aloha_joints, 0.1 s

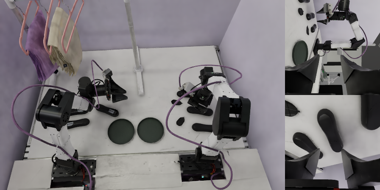R joints -7 94 62 -57 -3 -65, 266 -359 65, 3 6 -100, 85 -52 0, 55. L joints -14 113 45 69 71 -91, 312 51 167, 8 -100 1, 0 1 100, 55. Camera -166 -26 967, 50 -1 -86, -5 -100 -1
[-0.240, 1.972, 0.780, 1.203, 1.246, -1.588, 0.64, -0.122, 1.645, 1.088, -0.999, -0.057, -1.138, 0.63]

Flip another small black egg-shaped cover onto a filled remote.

[-0.240, 1.972, 0.780, 1.203, 1.246, -1.588, 0.64, -0.019, 1.624, 1.081, -1.002, -0.013, -0.421, 0.64]
